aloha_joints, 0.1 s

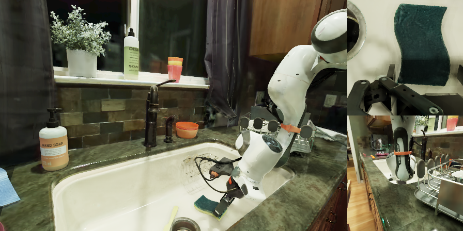R joints -17 50 19 -118 -148 170 -59, 500 105 -198, 38 12 -92, 31 -95 0, 88. Camera 129 602 280, 82 -55 -19, -54 -84 7
[-0.296, 0.868, 0.335, -2.060, -2.586, 2.964, -1.025, 1.00]

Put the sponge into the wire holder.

[-0.294, 0.905, 0.339, -2.022, -2.577, 2.958, -1.039, 1.00]
